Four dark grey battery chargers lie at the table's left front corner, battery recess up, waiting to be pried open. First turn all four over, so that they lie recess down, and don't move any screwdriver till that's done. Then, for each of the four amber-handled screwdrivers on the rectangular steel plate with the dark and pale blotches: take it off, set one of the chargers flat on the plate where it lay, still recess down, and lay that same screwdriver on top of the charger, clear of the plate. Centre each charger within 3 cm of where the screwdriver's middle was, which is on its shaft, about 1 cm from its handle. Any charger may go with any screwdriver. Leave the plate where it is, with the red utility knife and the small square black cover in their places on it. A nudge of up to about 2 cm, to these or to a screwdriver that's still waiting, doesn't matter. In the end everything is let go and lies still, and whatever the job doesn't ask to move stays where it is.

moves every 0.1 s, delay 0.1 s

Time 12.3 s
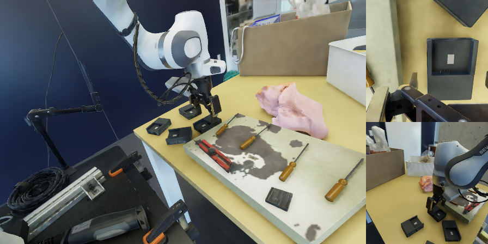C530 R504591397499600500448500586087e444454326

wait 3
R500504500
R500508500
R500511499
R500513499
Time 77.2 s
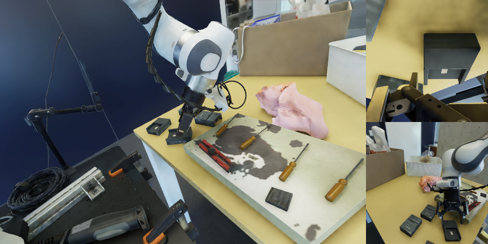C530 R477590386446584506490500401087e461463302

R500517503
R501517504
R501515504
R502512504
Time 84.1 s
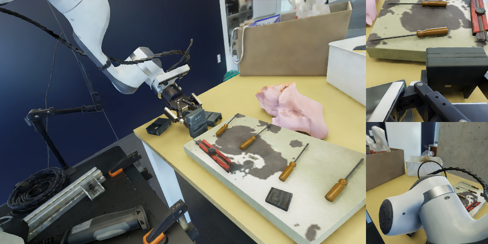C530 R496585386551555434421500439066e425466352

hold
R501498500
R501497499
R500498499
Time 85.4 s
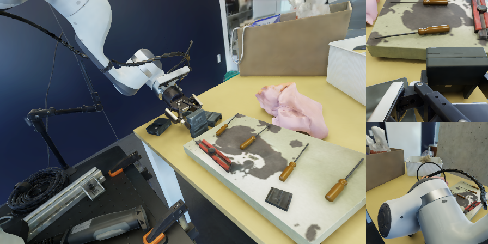C530 R497586386552554434421500439072e425467352

R498498499500500501514
R498498499500500501505
R498499499
R498488500
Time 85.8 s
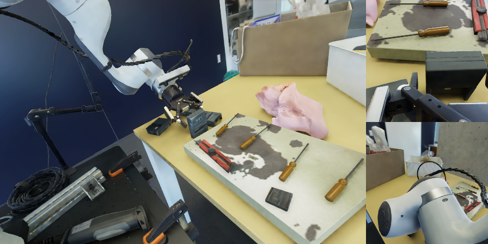C530 R497585386552554434421501439087e425466352

R498477500
R499464500
R499455500502500502500
R498460499508500507500
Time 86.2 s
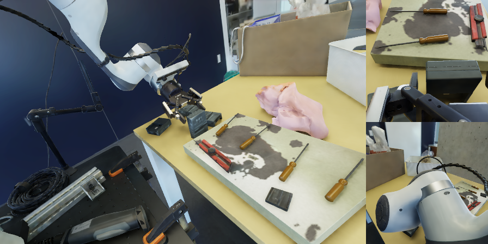C530 R497577387552554434421501438087e424461349

R497468498514500512500
R496483497519500516500
R497494497523500518500
R497501497524500519500
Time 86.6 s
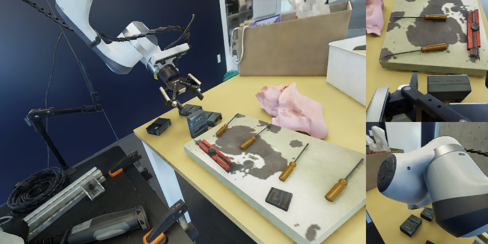C530 R497569387546566441421500439087e425451342

R496504498524500519500
R496505500524500518500
R495504503524500518500
R495503504524500518500
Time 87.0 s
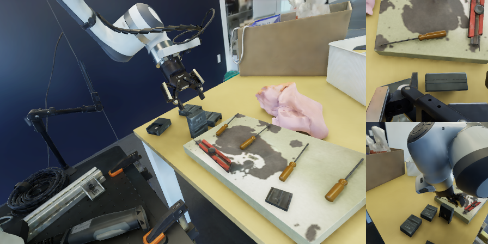C530 R497570385529587460421499439087e429442329

R496502505524499517500
R498501505524499517500
R499500505524500517500
R500500505525500516500
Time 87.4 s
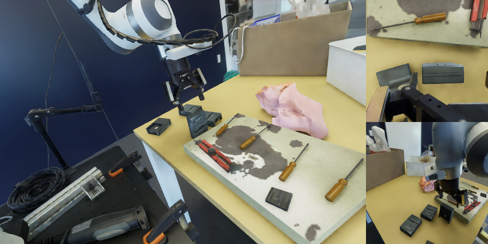C530 R495570385512597481421497439087e432437320

R502499506525500516500
R503499506525500516500
R504499507524500515500
R505499507524501515500
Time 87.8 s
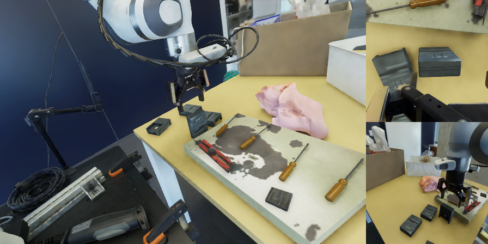C530 R494570385493600503421497438087e436436311

R506500509525501515500
R507501510525501515500
R509503511525502515500
R510506511524502515500
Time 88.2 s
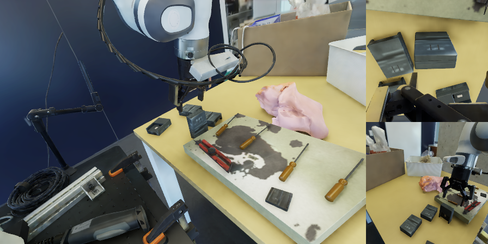C530 R493569385477594525422497438087e441437302

R510507511523502514500
R510509512518501511500
R511509513514501508500
R512508514510501506500
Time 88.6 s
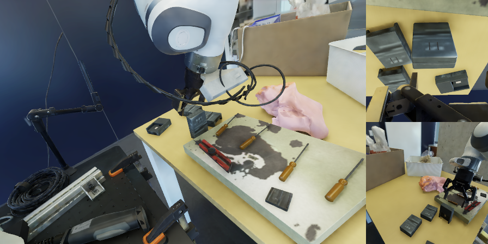C530 R492572384467586539422499438087e447441295

R512505515508501505500
R512501513506501503500
R513499512505502502500
R513498510504502502500
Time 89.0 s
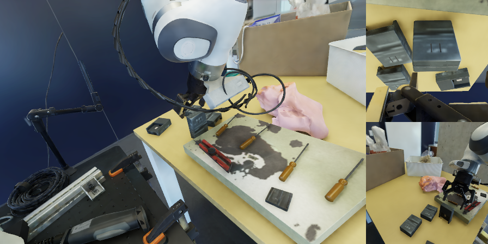C530 R492573386465584542422499437087e449444293

R513498509504502502500
R514499508504502502500
R512500506503501501500
R509502504
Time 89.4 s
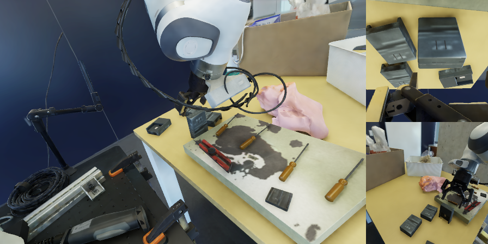C530 R494572387465582544421499438087e450445293

R505502502
R501502500
hold
R499500498
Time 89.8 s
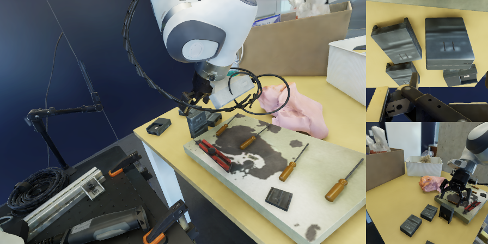C530 R495573388464581546421500439087e452447293

R499499498
hold
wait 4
R500499499
R500499499
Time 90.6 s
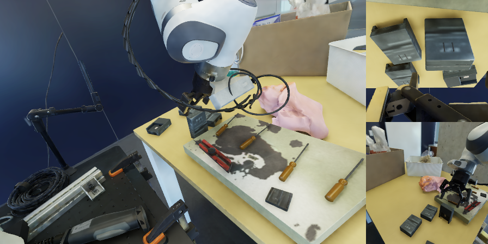C530 R495573388464582545421500438087e452447293

R499499499
hold
R498500499
R498501499
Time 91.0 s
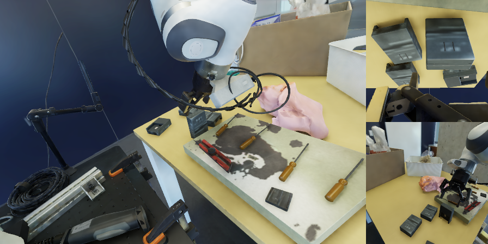C530 R495573388464582545421500438087e451447294

R498501499
hold
hold
hold
hold
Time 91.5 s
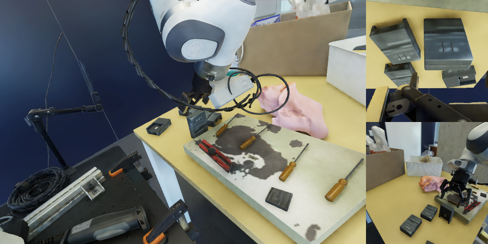C530 R495573388464582545421499438087e452447294

hold
R502511500
R502520501
R502523502
R503526505
R504527507
R506526507
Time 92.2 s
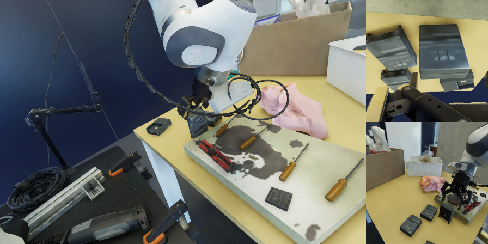C530 R494577386463582544421497439087e452448294

R507524507
R508522508502499498500
R508518508502499498500
R509517508502499498500
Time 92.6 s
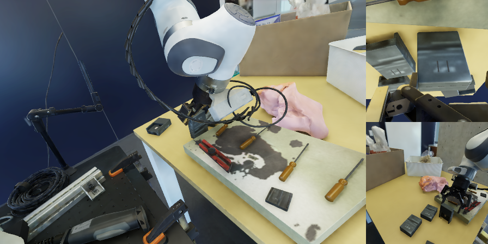C530 R493581386463582544421497439087e454450295

R509517508502499498500
R509519508502499498500
R509518508502499498500
R508516508502499498500
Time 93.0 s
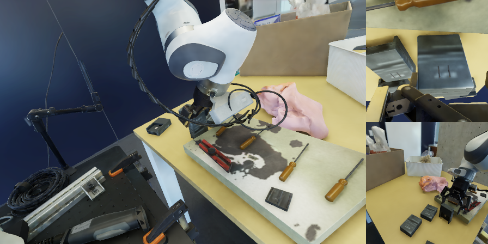C530 R493583386463582544421497439087e455451295

R508513508502499497500
R508511508501499497500
R508510508501499497500
R508510507
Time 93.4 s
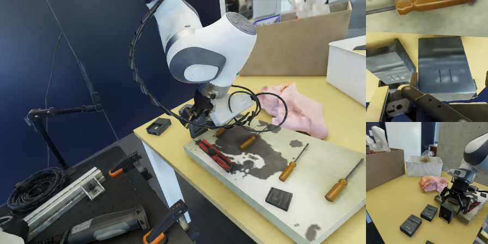C530 R494584386463582544421498439087e456453295

R506509507
R504507505
R503504503
R502501501
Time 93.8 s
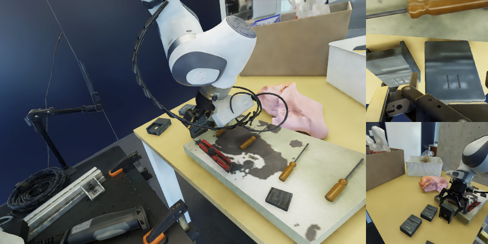C530 R495587388464582545422500438087e457455295

hold
R500497500
R499497499
R498498499
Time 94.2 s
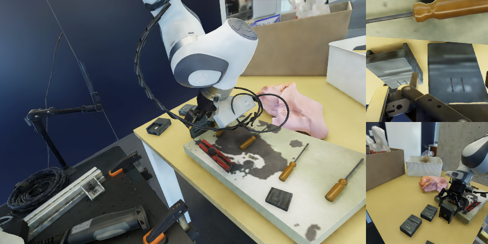C530 R496587388465582545421500438087e458456295

R498498499
R498498499
R498498499
R498498499
R498498499
R498498498
R498499498
R498499498500500501460
R498499498500500501460
R498499498500500501460
R499499498500500501460
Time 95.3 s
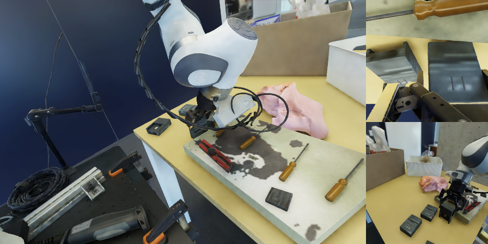C530 R496587389465582545421500438066e458456295

R499498498500500501460
R499498498500500501460
R498489498498501499460
R497480499497501498490
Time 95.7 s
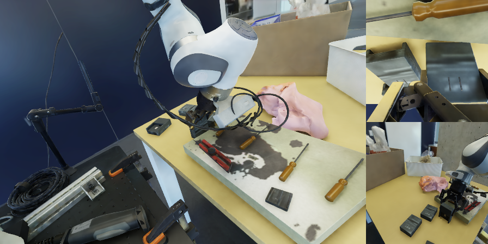C530 R496587388465582545421500438066e457454295

R494479500491503494490
R491481500487504490490
R489488500482506487490
R489496500479507484490
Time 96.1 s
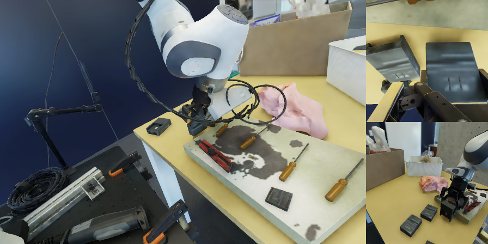C530 R494582388468586540420499440066e453449298

R489500499477507482490
R491501499477508482490
R492500500478508482490
R493500500479508483490
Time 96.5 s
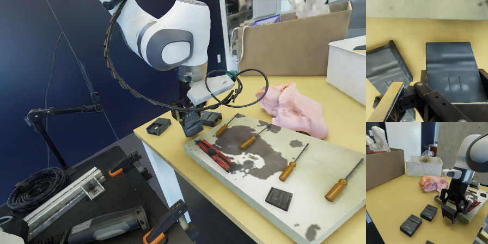C530 R489583387485598516416496445066e441441311

R494500501479508483490
R493501501479507484490
R492502501478507485490
R491502501478507486490
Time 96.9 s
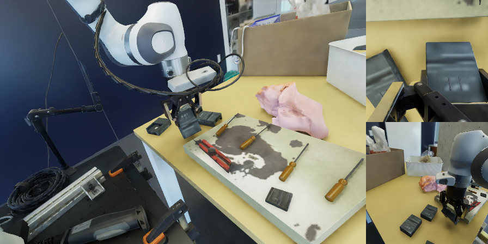C530 R485583386501600495412498452066e432439321

R493502502477507486490
R495502504477507487490
R496504506477507487490
R497508508476507487490
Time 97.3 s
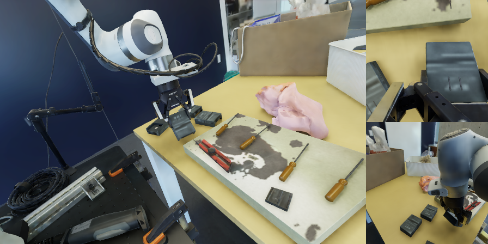C530 R480582384511595471409498458066e425440330

R498511509476506487490
R498514510475506488490
R498514510475506488490
R498515511475506488490
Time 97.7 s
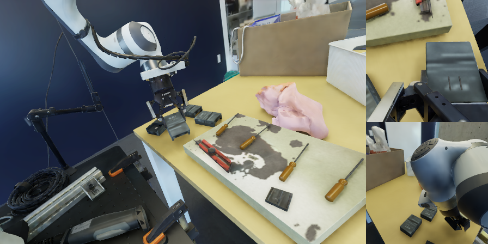C530 R477581383516585451407497465066e422445338

R499516512477505489490
R499517512478504490490
R500520512480503491490
R501523511482503491490
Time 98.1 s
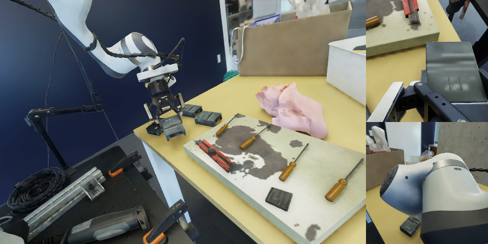C530 R473582382519569430404497472066e420457349

R502526511487502493490
R504527511491501494490
R504525510494500496490
R504521509495500496490
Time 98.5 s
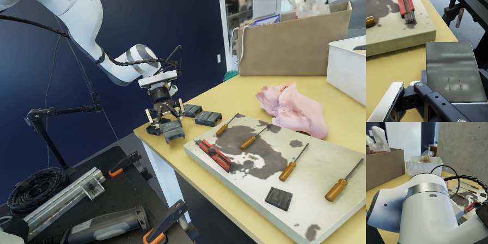C530 R473588383519560423403498474066e419467355

R503518508496499497490
R502517508497499497490
R501517507498499497490
R500517507498499497490
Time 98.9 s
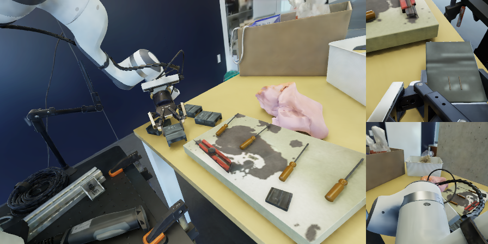C530 R474590384519559422403498475066e420472357

R500515506498499497490
R500513506498499497490
R500511506499499497490
R500509506499499497490
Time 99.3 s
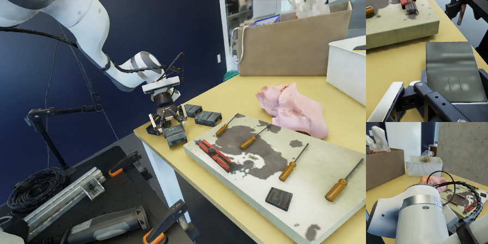C530 R474592384519559421403498475066e420473357

R500509506499499497490
R500509506498499498490
R499509505
R500507503
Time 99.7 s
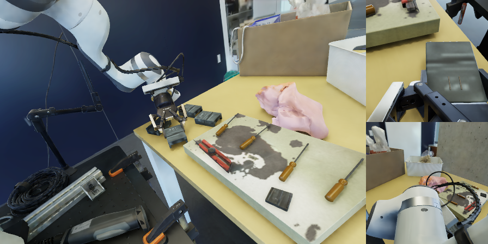C530 R474593385520558421403499474066e419475358

R500504502
hold
R501498500
R501497499
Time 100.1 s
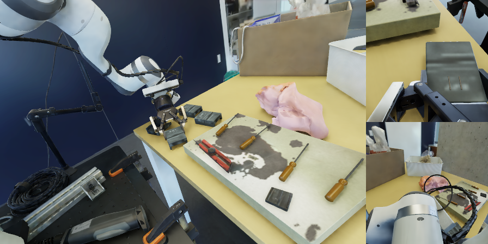C530 R473595385521557420403500474066e419478359

R500498499
R499499498
R499499498
R499499498
R499499498
R499499498
R499499498
R499499499501499501521
